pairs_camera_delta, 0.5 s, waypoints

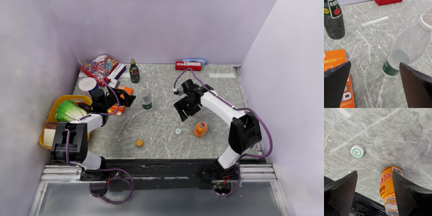R 135 46 975, -25 35 90, 79 -47 40, 60. L -189 -81 985, 60 -59 55, 80 39 -45, 86. Camera 960, 2 -53 -85

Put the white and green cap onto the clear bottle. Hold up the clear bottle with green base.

R: position x=-41 y=+62 z=+30 rotation rx=-10.1 ry=+8.0 rz=-14.9 grip=-1 | L: position x=+35 y=+66 z=+18 rotation rx=+12.9 ry=+5.4 rz=+13.6
